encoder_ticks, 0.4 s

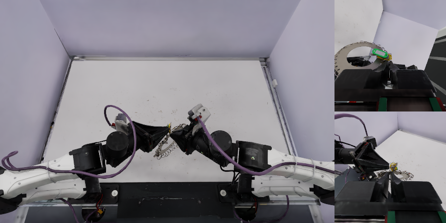R joints 76 51 51 -15 25 19, 134 -18 298, 63 74 -22, 71 -67 -22, 2. L joints -71 46 41 -10 -26 -111, 148 17 304, 70 -67 -23, 32 2 95, 3. Camera -172 9 946, 52 0 -86, -1 -100 0
2911,2624,2626,1878,2337,2269,2,1237,2569,2513,1939,1747,789,3

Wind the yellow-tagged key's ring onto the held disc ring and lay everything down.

2910,2625,2634,1872,2335,2269,0,1237,2569,2513,1940,1748,789,0
